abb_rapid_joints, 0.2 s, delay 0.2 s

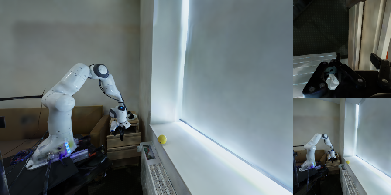R joints 8 36 -8 -135 87 165 -46, 443 -33 299, 14 19 -97, 61 75 24, 77. Camera -115 -781 835, 78 61 -13, 61 -79 0
MoveAbsJ [7.9,36.0,-7.7,-134.6,87.0,165.1,-46.1], vmax, fine, tool0;
g_MoveTo 76.5;

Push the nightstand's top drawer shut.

MoveAbsJ [2.4,54.1,-5.3,-120.1,109.9,158.0,-72.8], vmax, fine, tool0;
g_MoveTo 88.5;
